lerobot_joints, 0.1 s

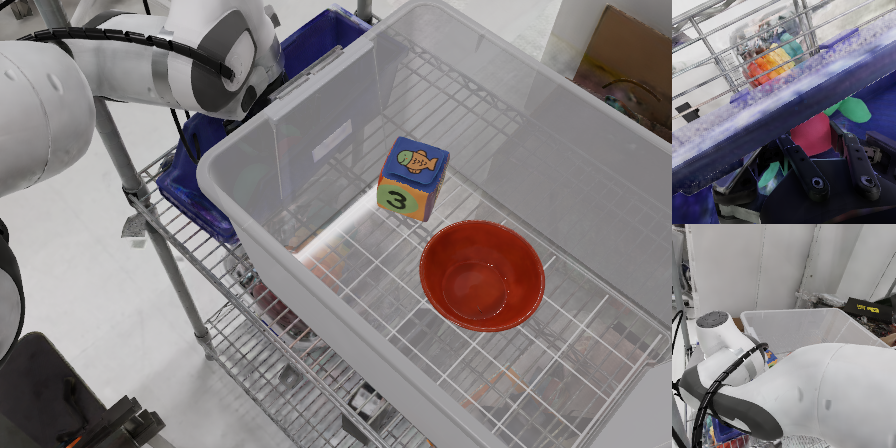R joints 34 73 -16 -52 4 128 139, 738 305 43, 16 -15 -97, 91 -35 21, 48. Camera 381 -173 829, 35 37 -86, 73 -69 0
{"j1.pos": 33.8, "j2.pos": 73.3, "j3.pos": -15.9, "j4.pos": -51.7, "j5.pos": 3.7, "j6.pos": 128.2, "j7.pos": 139.3, "grip.pos": 55}

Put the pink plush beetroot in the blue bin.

{"j1.pos": 33.7, "j2.pos": 73.5, "j3.pos": -15.8, "j4.pos": -51.5, "j5.pos": 3.7, "j6.pos": 128.5, "j7.pos": 139.1, "grip.pos": 10}
